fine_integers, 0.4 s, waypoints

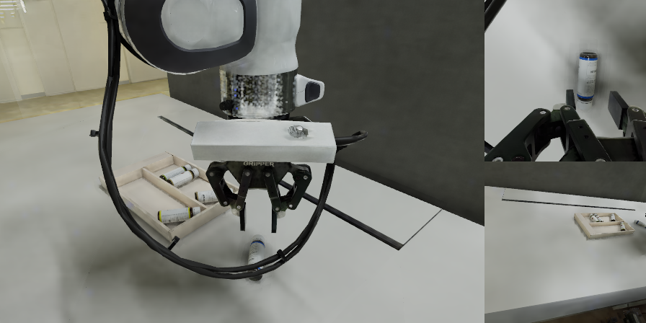R 622 -250 81, 0 0 -100, -70 72 0, 41. Camera 388 -509 356, 56 70 -45, 77 -63 -2
62177,-25000,8062,11794,-29093,53,4071

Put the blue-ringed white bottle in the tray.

61668,-25100,1763,11894,-29095,40,4040
